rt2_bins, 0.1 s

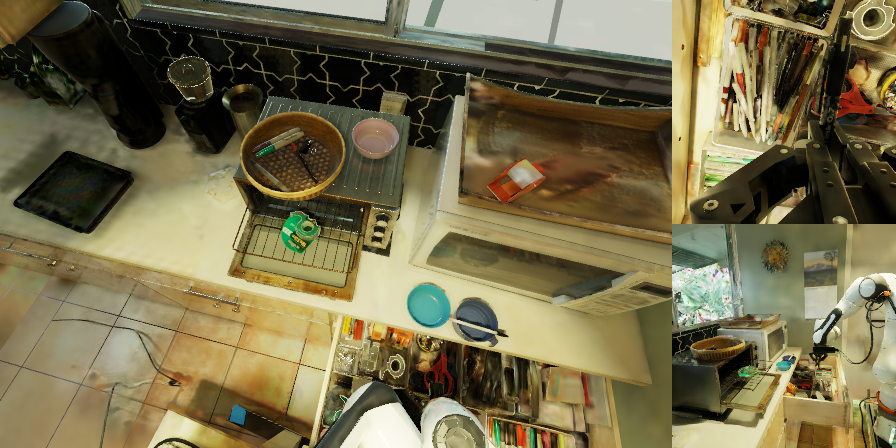R 389 -355 46, 10 -16 -98, 94 35 4, 11. Camera 362 -122 882, 43 16 -89, 34 -94 0

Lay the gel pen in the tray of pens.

0 125 117 108 129 129 119 254
